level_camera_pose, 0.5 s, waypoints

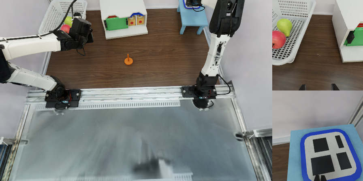R 373 592 906, 11 61 79, 99 1 -15, 0. L -296 575 600, -15 51 85, 99 2 16, 30. Camera 746, 0 92 39, 100 0 0
R593648477511561579599501485000 L426644400485551585599502516030

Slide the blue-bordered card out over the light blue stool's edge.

R611648486512560579599500485000
